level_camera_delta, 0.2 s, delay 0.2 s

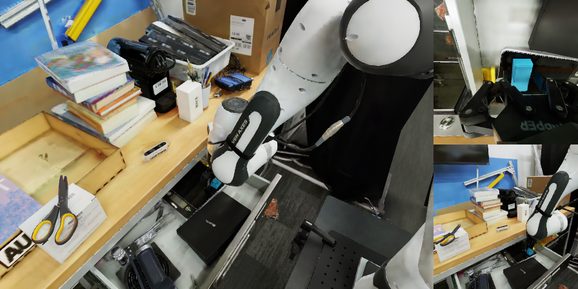R -16 699 557, -18 98 11, -55 0 -83, 52. Camera 935, 0 69 72, 100 0 0

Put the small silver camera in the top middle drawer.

R501497499500500500499
